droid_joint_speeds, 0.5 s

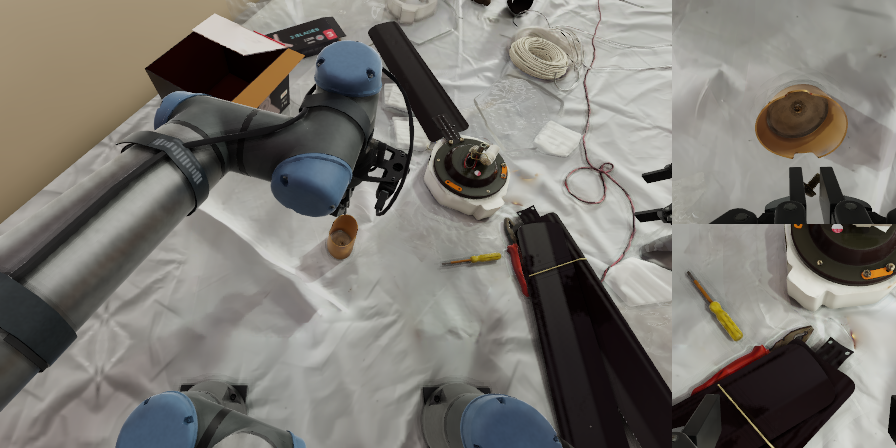R joints -128 -91 -102 -82 120 260, 372 -540 259, 25 43 -87, 87 -50 0, 88. L joints -108 -86 -112 -72 90 93, 385 -13 201, 0 0 -100, -93 37 0, 11. Camera 70 -3 750, 45 0 -89, 1 -100 0

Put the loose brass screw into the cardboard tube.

[0.00, 0.00, 0.00, 0.00, 0.00, 0.00, 0.00, -0.02, -0.33, -0.39, 0.72, 0.00, -0.02, 1.00]
